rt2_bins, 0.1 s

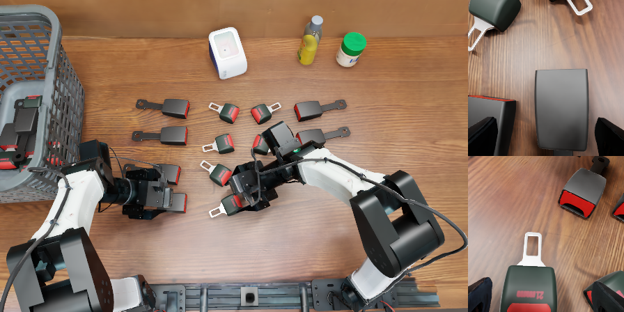R 237 24 65, -23 76 -60, 92 38 12, 68. L 243 205 67, 10 -60 -79, -98 8 -19, 68. Camera 35 46 888, 35 -3 -94, -4 -100 1

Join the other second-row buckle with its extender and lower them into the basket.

0 128 129 123 129 131 129 79 127 129 122 129 134 129 75
